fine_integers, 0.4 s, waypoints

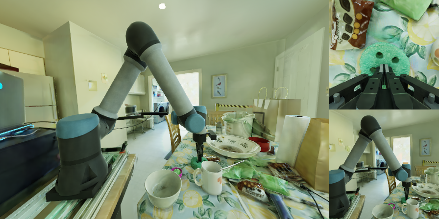R 506 180 48, 0 0 -100, -26 -97 0, 1. Camera 283 -378 388, 5 99 -9, 100 -6 -3
50605,17986,4844,-31138,4146,-73,139

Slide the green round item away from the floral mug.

48227,20639,4713,-31158,4134,51,22
